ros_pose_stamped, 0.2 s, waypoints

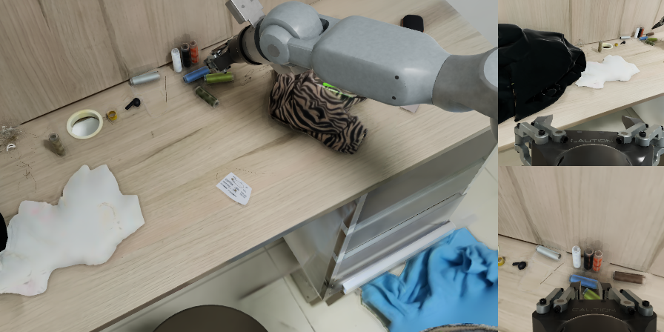R 788 -198 86, 64 19 -75, 28 -96 1, 27. L 296 440 204, 74 -33 -59, -40 -92 2, 101. Camera 85 102 977, 44 -24 -87, -48 -88 0
right_pose: {position: {x: 0.7881, y: -0.1983, z: 0.0860}, orientation: {x: -0.925, y: -0.136, z: -0.352, w: 0.049}}
right_gripper: {position: 0.0267}
left_pose: {position: {x: 0.2961, y: 0.4404, z: 0.2039}, orientation: {x: 0.873, y: -0.177, z: 0.443, w: 0.101}}
left_gripper: {position: 0.1010}

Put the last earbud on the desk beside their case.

right_pose: {position: {x: 0.7931, y: -0.1674, z: 0.0857}, orientation: {x: -0.921, y: -0.167, z: -0.347, w: 0.061}}
right_gripper: {position: 0.0270}
